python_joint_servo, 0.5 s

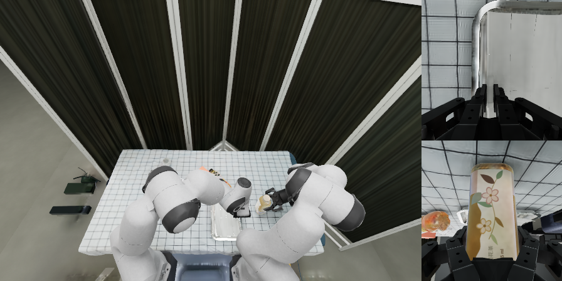R joints -47 21 7 -133 31 103 -27, 325 -361 97, -16 82 -55, -98 -19 0, 59. L joints -50 24 -8 -129 -7 148 81, 268 -201 45, -14 -1 -99, -6 100 0, 9. Camera -109 -39 1138, 67 1 -75, 3 -100 1
right.servo_j([-0.826, 0.371, 0.129, -2.322, 0.533, 1.802, -0.469])
right.gripper.move(0.059)
left.servo_j([-0.865, 0.422, -0.137, -2.245, -0.122, 2.592, 1.415])
left.gripper.move(0.009)

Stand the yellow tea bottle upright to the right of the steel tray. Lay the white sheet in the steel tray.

right.servo_j([-0.826, 0.371, 0.127, -2.320, 0.533, 1.790, -0.470])
right.gripper.move(0.026)
left.servo_j([-0.868, 0.420, -0.135, -2.249, -0.123, 2.594, 1.416])
left.gripper.move(0.005)
